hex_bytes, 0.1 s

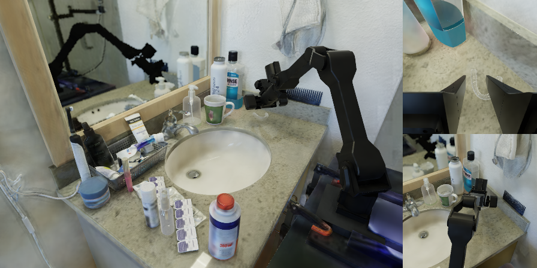R 258 443 995, -18 71 68, 97 0 25, 31. Camera 496, 0 51 86, 100 0 0

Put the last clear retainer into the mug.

7DE8078388047FB7F9A4B
